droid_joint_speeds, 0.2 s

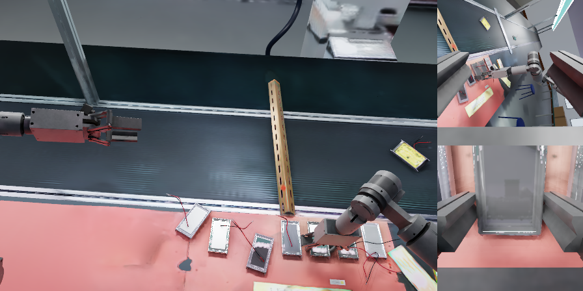R joints 129 -63 -125 -86 42 91 48, 432 -308 16, 17 2 -98, 0 -100 -2, 58. L joints 56 80 -100 -107 -74 82 -32, 481 178 431, 23 -94 -24, -36 -31 88, 72. Camera -18 -23 998, 64 3 -77, 7 -100 2

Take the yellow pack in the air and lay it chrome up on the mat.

[-0.01, 0.00, -0.01, 0.01, 0.00, -0.02, -0.03, 0.04, 0.00, 0.00, 0.00, 0.00, 0.00, 0.00, 0.00, 0.00]
